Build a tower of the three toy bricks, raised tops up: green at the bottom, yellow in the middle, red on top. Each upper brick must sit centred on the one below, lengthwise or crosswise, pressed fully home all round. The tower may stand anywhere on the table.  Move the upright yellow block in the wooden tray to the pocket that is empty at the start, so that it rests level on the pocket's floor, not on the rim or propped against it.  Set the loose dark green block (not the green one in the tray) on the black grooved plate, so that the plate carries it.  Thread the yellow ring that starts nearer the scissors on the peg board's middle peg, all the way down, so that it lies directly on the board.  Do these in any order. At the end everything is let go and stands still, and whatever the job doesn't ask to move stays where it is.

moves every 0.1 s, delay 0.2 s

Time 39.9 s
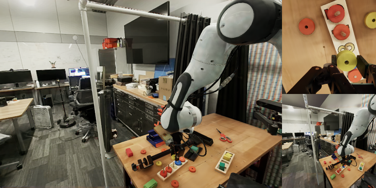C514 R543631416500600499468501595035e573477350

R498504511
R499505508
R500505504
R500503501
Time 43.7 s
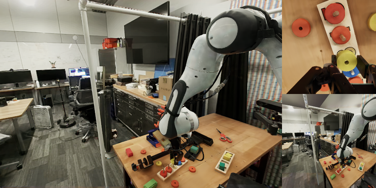C514 R542638418502600498467502594035e569482356

R498510504
R499508503
R500506501
R500504501
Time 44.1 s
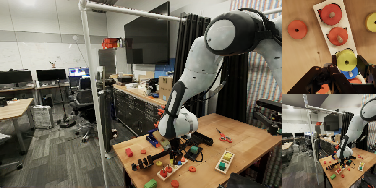C514 R541640419501600500468500595035e568483356

hold
hold
R500497500
R500497500
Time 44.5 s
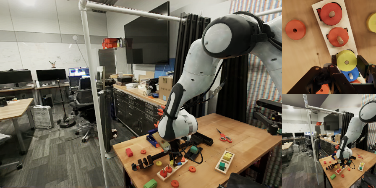C514 R541641419501600500467501594035e567484357

R501497499
R501497499
R501497499
R500497499
R500497499
R500500499
R500503499
R500506499
R500509499
R500511499
R501513499
